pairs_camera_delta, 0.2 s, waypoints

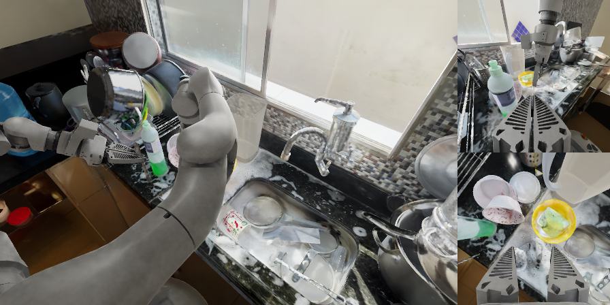R -110 60 929, 0 63 78, 100 7 -6, 96. L -306 18 866, 86 21 46, 20 69 -69, 2. Camera 930, 0 -71 -71

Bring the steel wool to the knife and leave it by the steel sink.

R: position x=-37 y=+43 z=-5 rotation rx=-0.4 ry=+1.2 rz=+0.8 grip=+11 | L: position x=+0 y=+0 z=+0 rotation rx=+0.0 ry=+0.0 rz=-0.1 grip=-2
